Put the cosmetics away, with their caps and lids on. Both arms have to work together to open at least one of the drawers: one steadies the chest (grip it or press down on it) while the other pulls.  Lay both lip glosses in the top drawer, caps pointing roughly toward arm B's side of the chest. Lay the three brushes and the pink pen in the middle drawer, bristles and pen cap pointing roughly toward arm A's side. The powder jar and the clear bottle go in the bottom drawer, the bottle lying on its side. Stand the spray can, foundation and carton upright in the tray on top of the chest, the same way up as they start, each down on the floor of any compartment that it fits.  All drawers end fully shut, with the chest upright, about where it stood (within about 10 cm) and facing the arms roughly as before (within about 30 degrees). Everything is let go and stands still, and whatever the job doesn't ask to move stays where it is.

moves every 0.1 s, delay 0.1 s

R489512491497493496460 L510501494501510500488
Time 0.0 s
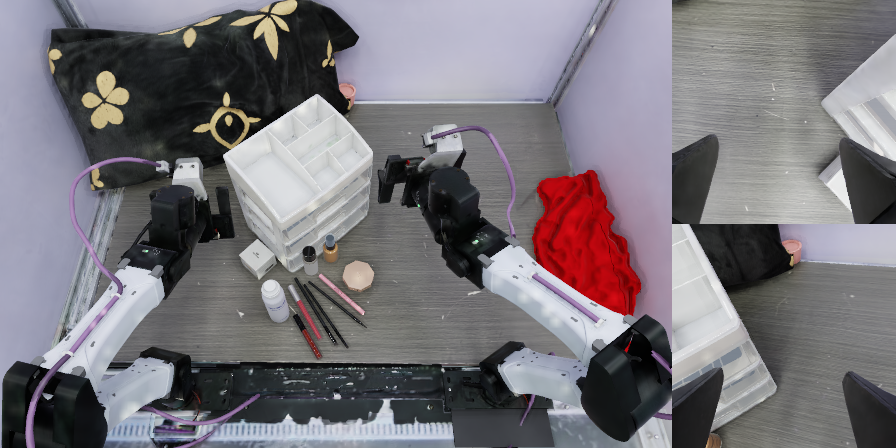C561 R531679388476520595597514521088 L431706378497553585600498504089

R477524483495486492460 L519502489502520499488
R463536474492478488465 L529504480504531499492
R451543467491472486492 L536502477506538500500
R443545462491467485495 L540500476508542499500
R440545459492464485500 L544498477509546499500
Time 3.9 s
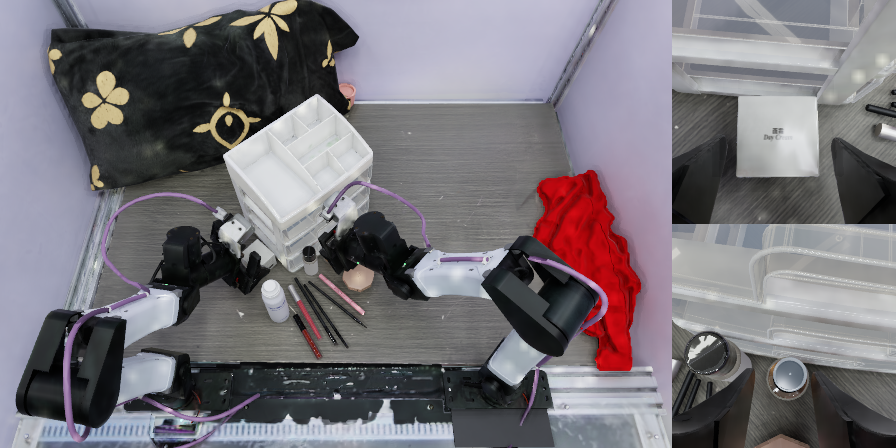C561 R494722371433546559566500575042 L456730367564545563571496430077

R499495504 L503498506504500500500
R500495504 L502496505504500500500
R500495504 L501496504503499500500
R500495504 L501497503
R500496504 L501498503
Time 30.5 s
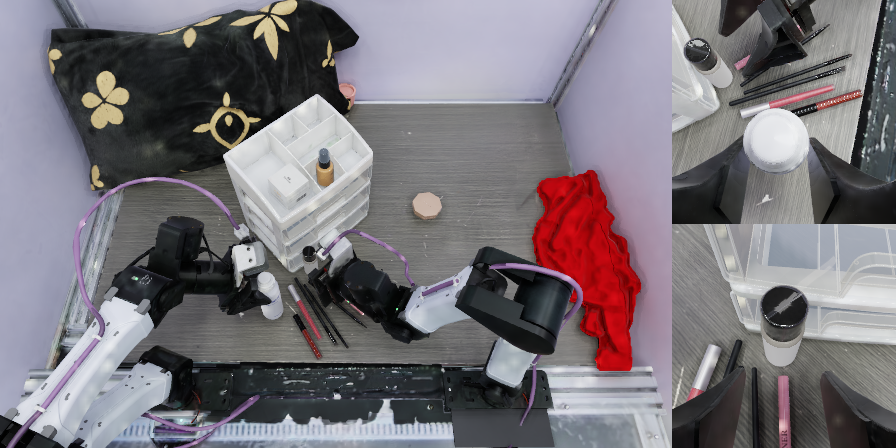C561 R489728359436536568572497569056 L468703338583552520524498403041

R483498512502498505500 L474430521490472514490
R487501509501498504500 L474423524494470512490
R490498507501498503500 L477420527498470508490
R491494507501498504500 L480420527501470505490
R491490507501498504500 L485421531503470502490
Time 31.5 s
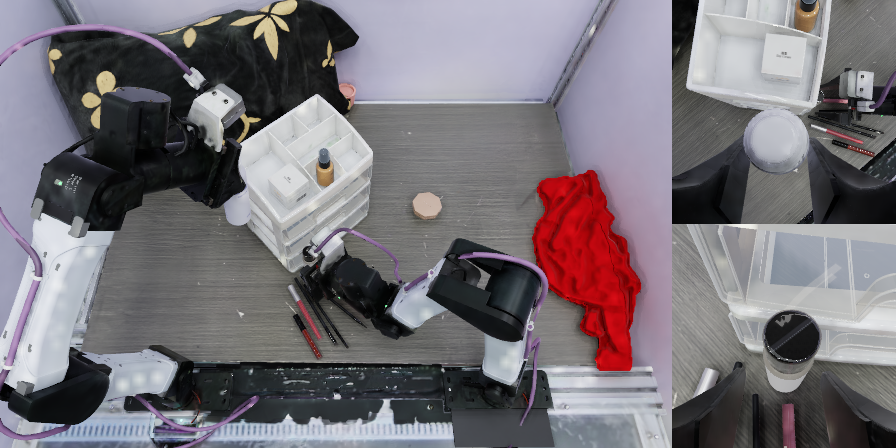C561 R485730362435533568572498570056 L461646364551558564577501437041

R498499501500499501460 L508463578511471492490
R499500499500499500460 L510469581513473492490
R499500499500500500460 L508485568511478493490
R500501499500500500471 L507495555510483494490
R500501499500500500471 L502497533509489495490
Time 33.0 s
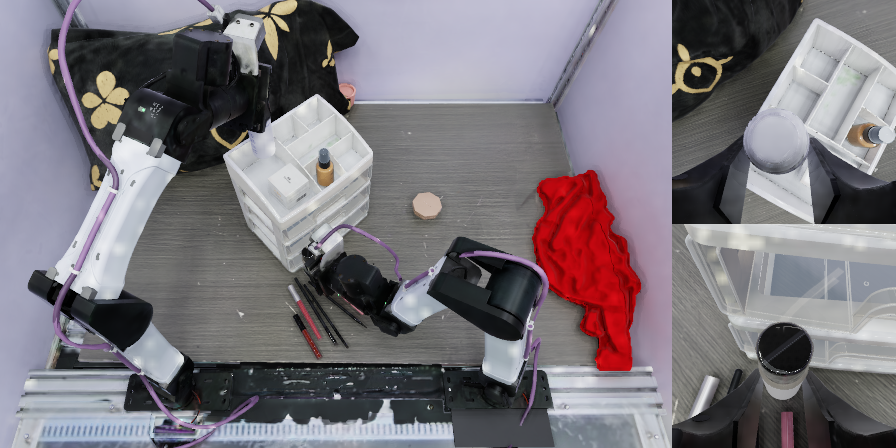C561 R484729363434532567571499570030 L465647396527552581595500469041

L500494502
L500499502
L501501502
L501504501
L501504501
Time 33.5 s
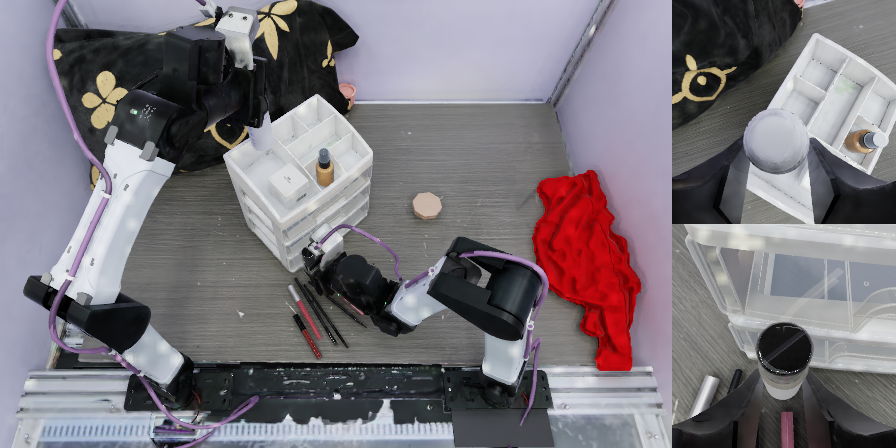C561 R484729363434532567571499570030 L465643396527548583595500469041

L501506501
L501506501
L501506501
L500505501
L500504500
L500502499
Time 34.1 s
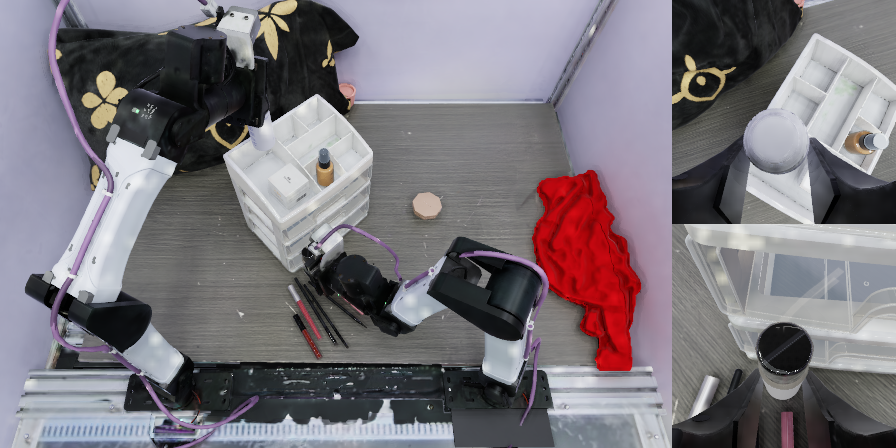C561 R484729363434532567571499570030 L465644396527549583595500469041

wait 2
R508494493499501497490 L499510499
R516487487497502495490 L500519499
R522479482497502496490 L500532500
R523472479498501499490 L500536500
R527480488497502501490 L500526501505501498490
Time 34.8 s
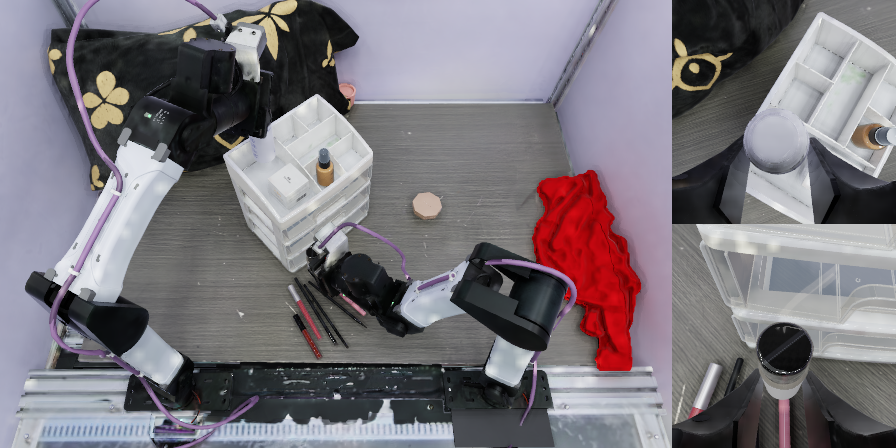C561 R488724360434533567571499571030 L465654396526554580595501469041

R533492498494504501490 L501516502507501497490
R545503515491508501490 L501506504508501496490
R555508528489512502490 L502503504508501496490
R560505538488515503490 L501502504507501497490
R559502540488515505490 L500502502506501497490
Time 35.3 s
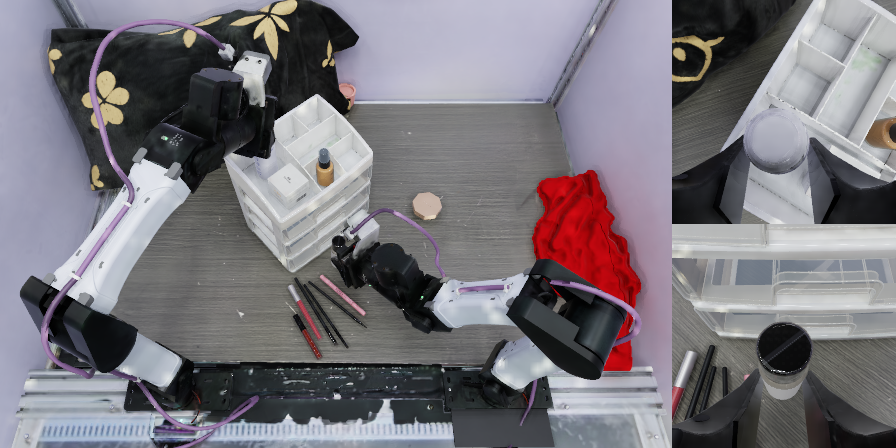C561 R503718365440534572578505563029 L465664396526553581595500469041

R556494544489514507490 L500501501504501498490
R554488547491514509490
R547485556495514510490
R539480564499514511490
R532488573502514506490
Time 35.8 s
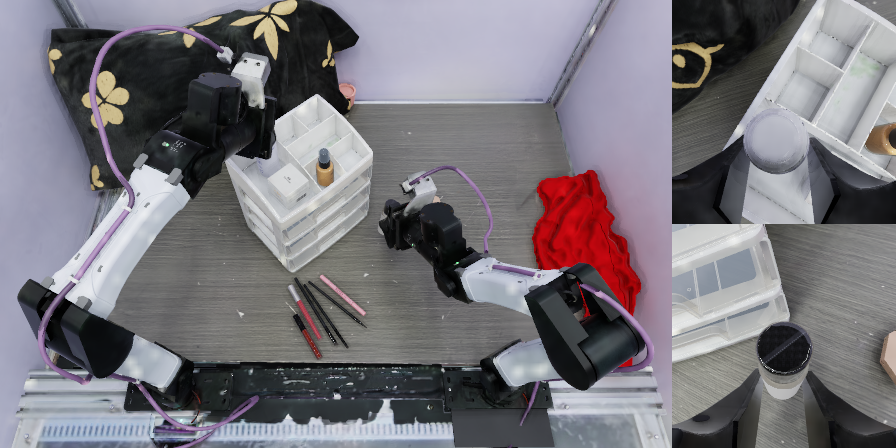C561 R528717385457538582590516540029 L466664396527550582595500469041

R531497578504515501490
R516498576508514494490 L499501499
R505495572512513487490
R490491561515509486490
R480490552516506486490
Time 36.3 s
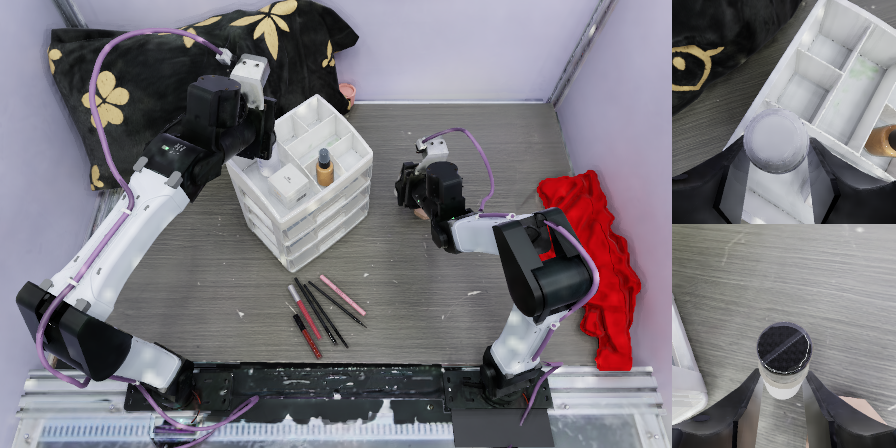C561 R537722412474539588597512523030 L466664396527549583595500469041

R481500533512503490490
R488509519508503494490
R498513509505503496490
R502513505504503498490
R501510503504502498490
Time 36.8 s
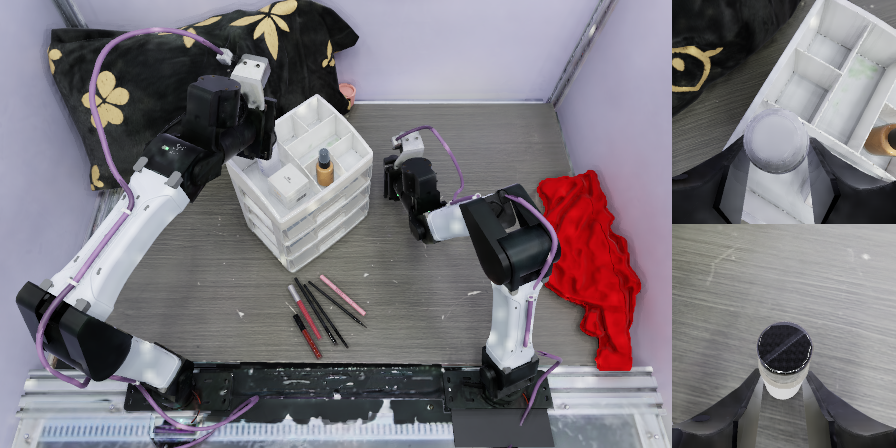C561 R532729420480536591598501522030 L466664396528549583595500469041

R501510501503502498490
R501509499
R501509497
R501509496498501497514
R501509495498501497514
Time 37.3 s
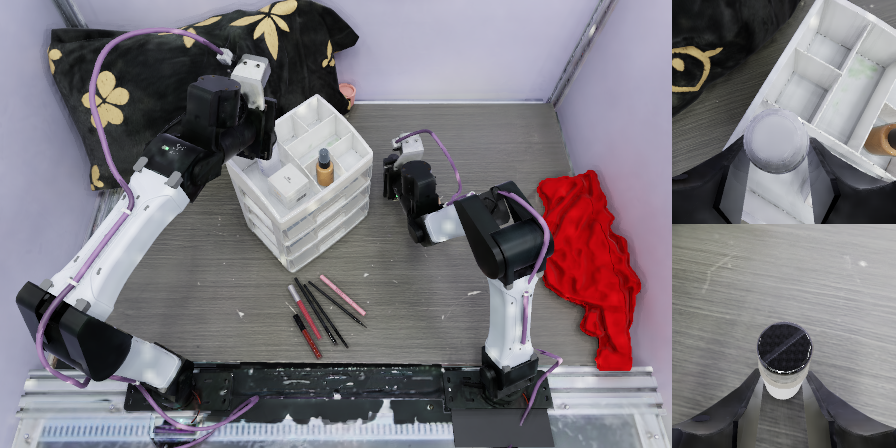C561 R532729422480532593598500521030 L466664396528549583595500468041

R501509495498501497513
R501509496498500498500
R501508497
R501504499
hold
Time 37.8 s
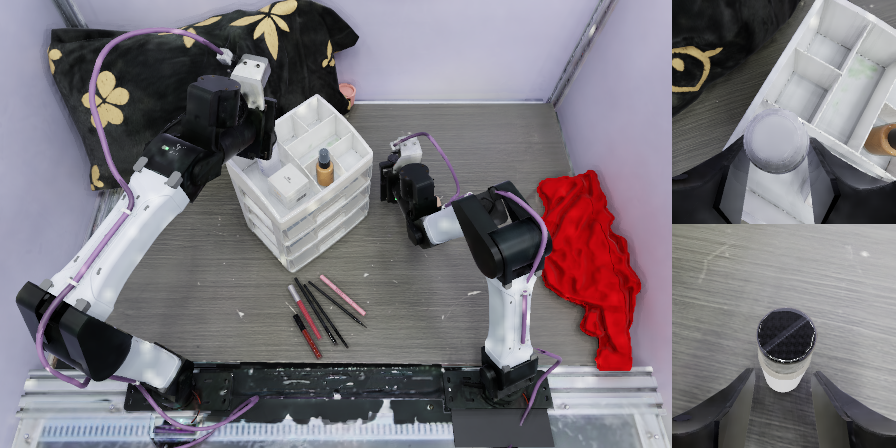C561 R532731421481534592598499520042 L466664396528549583595500468041

R500495504501500501500
R501490508502500502500
R500490508
R500490508
R500491508
R500490508
R500491508
R498491507
R498493505
R500497502
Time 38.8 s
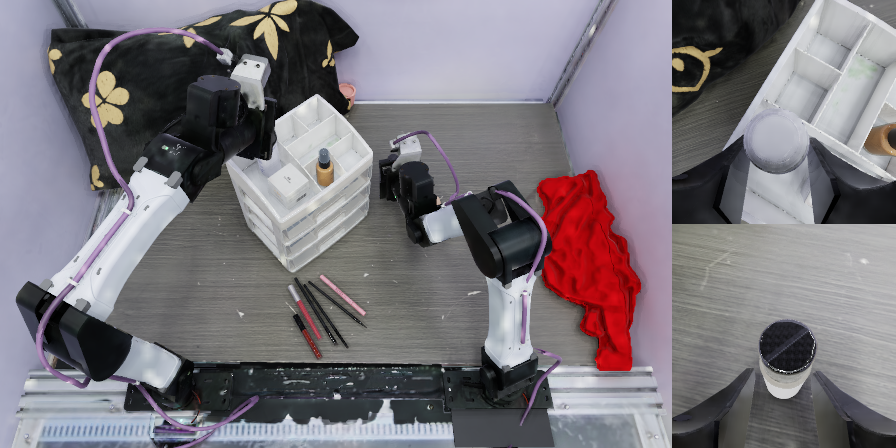C561 R532730422481533593598499520042 L466664396528549583595500468041

hold
hold
hold
hold
hold
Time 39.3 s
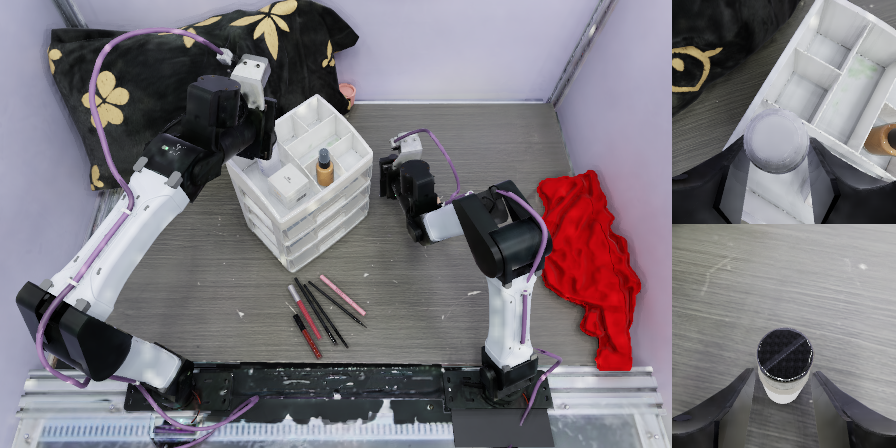C561 R532729423481532593598499521042 L466664396528549583595500468041

hold
R503495484498501499500 L500501499500499500514
R507490470497502498500 L500501499500499500514
R505479454498498501500 L500501499500500500514
R502468448500494505500
R504469452502492509500 L496492488497500502500
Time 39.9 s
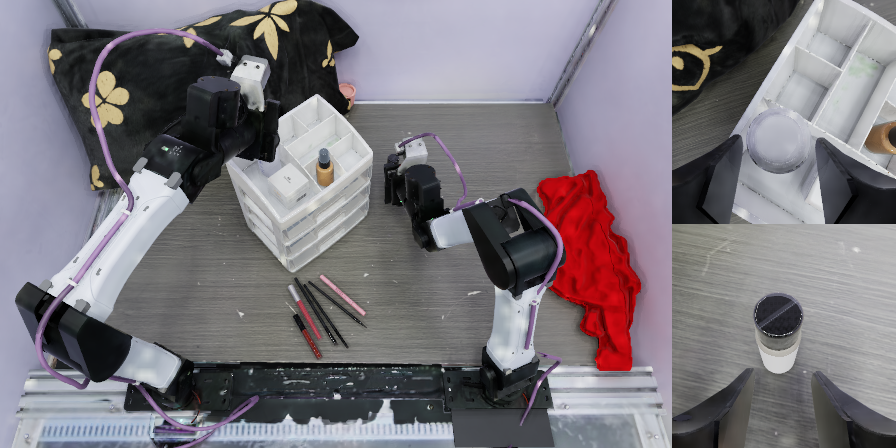C561 R535726415481535592598499521042 L466664396528549583595500468054

R507477456502491510500 L491484476495499503500
R501492450499489505500 L486469473497494501500
R493499444498487501500 L483454475501489497500
R477491440500484498500 L481465482501476494500
R466486439501483496500 L481485488498465493500
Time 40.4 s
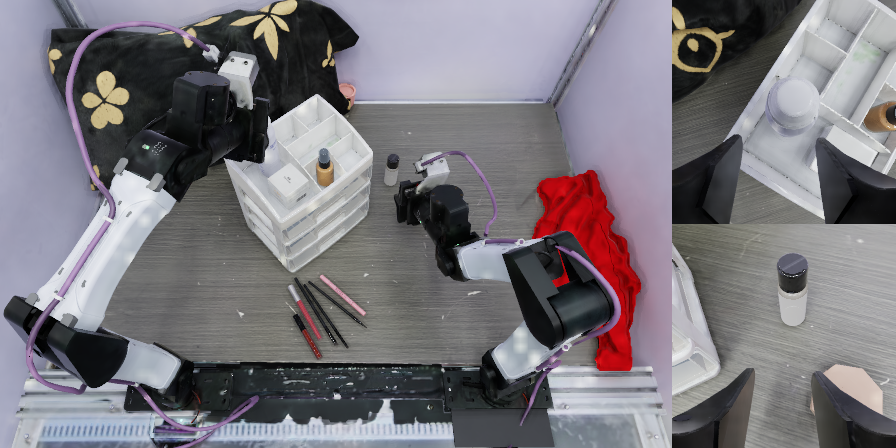C561 R537717397469531590595506531042 L461657390523552583596499474054

R451476441504480496500 L480505489498456494472
R447471445506479496500 L479513488499450495472
R451472450506480497500 L479514486502451499479
R456474454506482497500 L479512485505453503500
R462480468506487498500 L477510488508457507500
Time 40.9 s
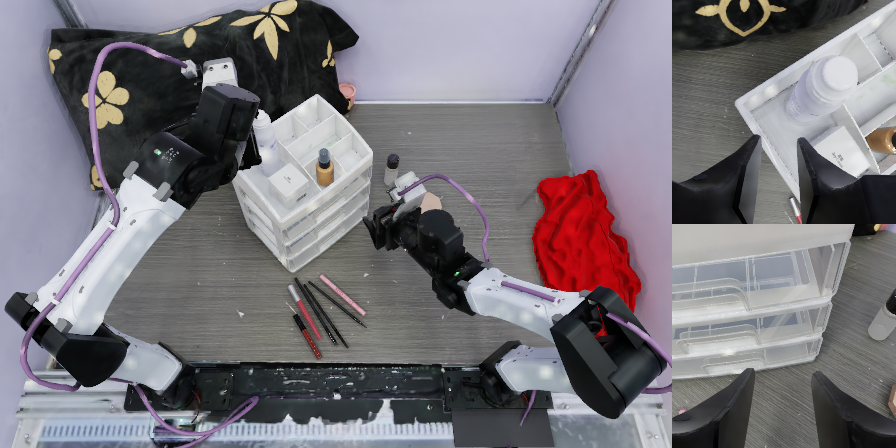C561 R516702376444521580582504557042 L457658383488553584598493518027

R464482479506489500500 L477508492510460509500
R471492498505494499500 L474506497510465511500
R476501511503498498500 L473504500510469512500
R481502517 L478502504509476512500
R483498517503500500500 L484500506509481511500
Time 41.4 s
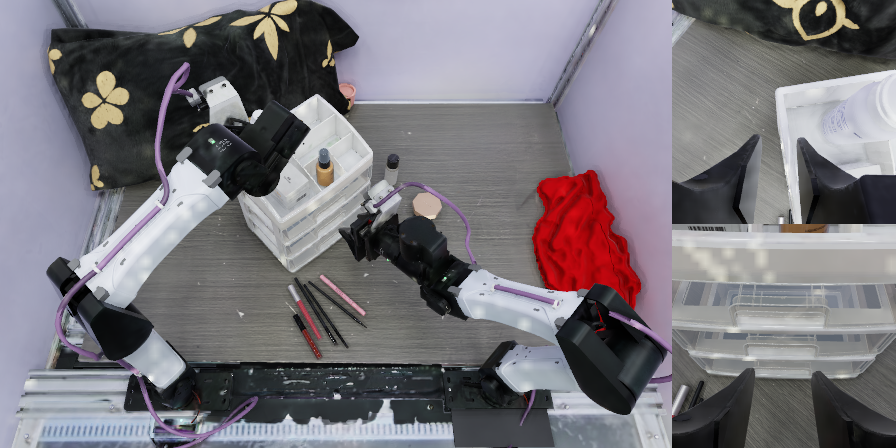C561 R505700371434522572574501567042 L451664380452547574583498556026

R486491514504500502500 L494499510508487509500
R488489513505500502500 L501500513507491507500
R491490509505500502500 L502497510506495506500
R494492505504500502500 L501495506505497506500
R496492503504500501500 L499493503504498506500
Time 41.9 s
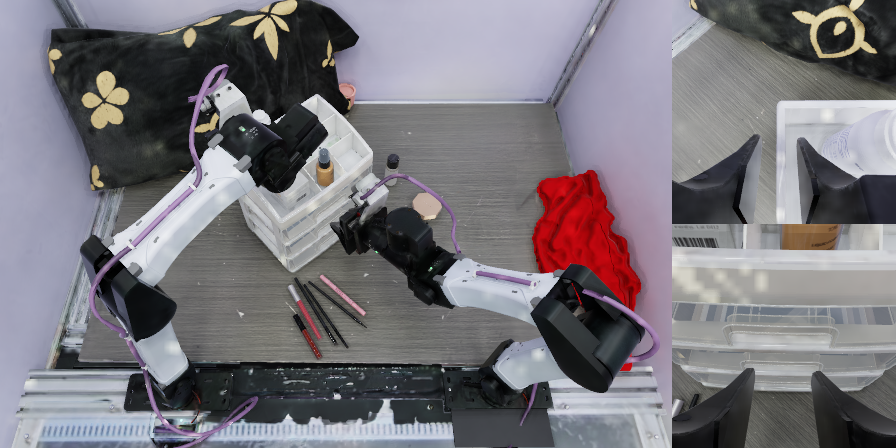C561 R501701375435522572574501567042 L451667383441542569575498566026

R496491503504500501500 L499492502503499506500
R496491503504500501500 L499493502503499506500
R496491503504500501500 L499494502502499506500
R497493503504501501500 L499495501502500506500
R498495503503501501500 L500497501501500505500
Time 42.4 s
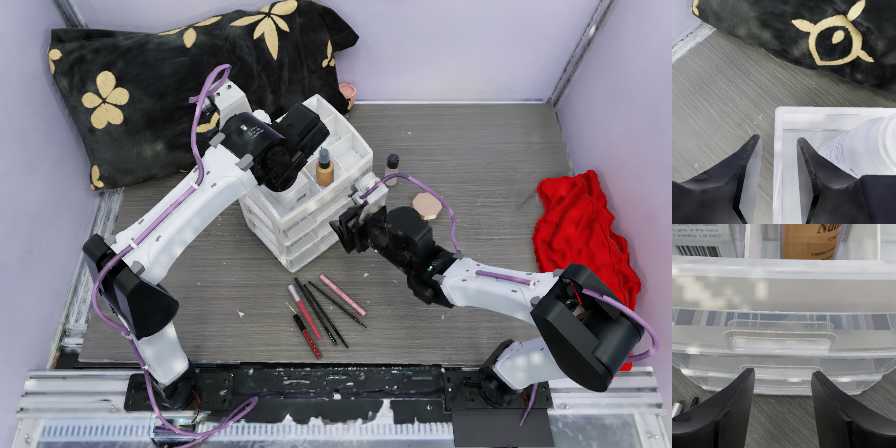C561 R500700375434521572574500567042 L451665384439539569574497567026

R499498502 L499498500501500503500
hold
hold
hold
hold
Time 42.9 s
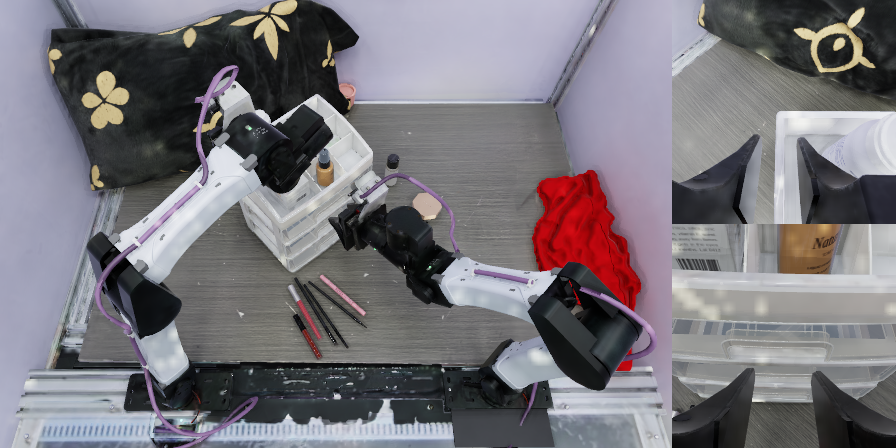C561 R500699376435518574575499566042 L451665384438535570574500567026

R499501498
R500501499
hold
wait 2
R497502502 L500511497500500499500
R494502505 L500520495501500498500
